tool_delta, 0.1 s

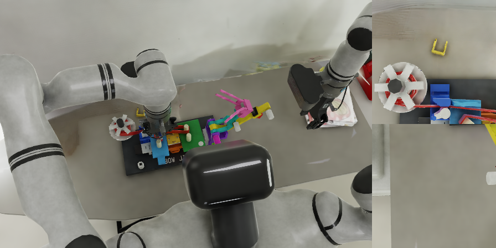R 326 737 415, 1 100 0, -22 0 98, 36. L -69 754 383, -4 98 17, 97 0 22, 13. Camera 870, 0 88 48, 100 0 0

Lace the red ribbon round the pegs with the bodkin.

R500500500500500500499 L498525501500500501487
